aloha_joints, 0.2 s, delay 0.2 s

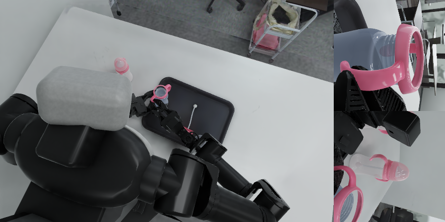R joints 6 -66 49 -124 -18 -14 -2, 290 -33 130, 51 83 -22, 86 -48 18, 6. L joints 17 21 -34 -113 2 11 -7, 347 -69 46, 66 -69 -29, -72 -69 0, 58. Camera 30 -186 986, 27 9 -96, 32 -95 0
[0.305, 0.362, -0.586, -1.973, 0.033, 0.193, -0.126, 0.63, 0.104, -1.150, 0.863, -2.171, -0.320, -0.246, -0.037, 0.07]

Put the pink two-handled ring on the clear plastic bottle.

[0.305, 0.362, -0.586, -1.973, 0.033, 0.193, -0.126, 0.20, 0.102, -1.120, 0.868, -2.096, -0.337, -0.323, 0.014, 0.00]
